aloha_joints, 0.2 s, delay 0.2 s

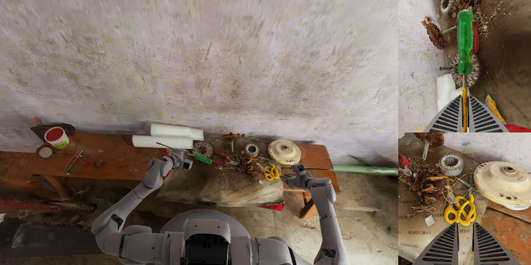R joints -71 -54 28 -115 21 -64 45, 470 -450 112, 53 20 -82, 38 -92 2, 27. L joints 40 48 26 -132 45 28 -66, 564 118 172, 63 -29 -72, -69 22 -69, 8. Camera -117 15 1377, 57 3 -82, 4 -100 0
[0.698, 0.841, 0.453, -2.302, 0.791, 0.487, -1.146, 0.07, -1.244, -0.936, 0.489, -2.000, 0.374, -1.114, 0.783, 0.22]

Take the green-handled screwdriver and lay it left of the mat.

[0.771, 1.026, 0.249, -2.126, 0.534, 0.339, -1.098, 0.00, -1.085, -0.828, 0.363, -1.868, 0.373, -1.131, 0.665, 0.21]
